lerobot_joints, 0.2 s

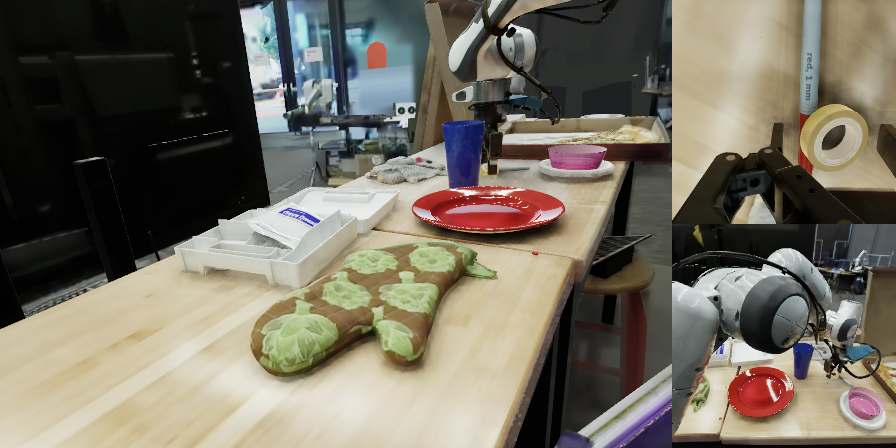R joints -22 35 -2 -89 1 124 -78, 640 -278 14, -1 0 -100, -81 59 1, 70. Camera -78 585 270, 82 -47 -32, -52 -85 -9
{"j1.pos": -22.3, "j2.pos": 34.7, "j3.pos": -1.6, "j4.pos": -89.3, "j5.pos": 0.9, "j6.pos": 123.8, "j7.pos": -78.4, "grip.pos": 79}

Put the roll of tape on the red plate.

{"j1.pos": -22.3, "j2.pos": 34.7, "j3.pos": -1.5, "j4.pos": -89.8, "j5.pos": 0.9, "j6.pos": 124.5, "j7.pos": -78.3, "grip.pos": 75}
